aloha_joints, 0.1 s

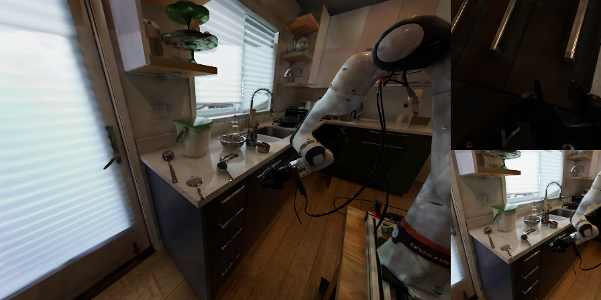R joints -15 18 -4 -145 112 126 -72, 511 -24 -63, 67 55 -50, 40 31 87, 36. Camera 234 582 377, 62 -69 -37, -74 -67 1
[-0.270, 0.307, -0.071, -2.530, 1.948, 2.200, -1.248, 0.40]

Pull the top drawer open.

[-0.254, 0.308, 0.005, -2.587, 2.127, 2.107, -1.192, 0.41]
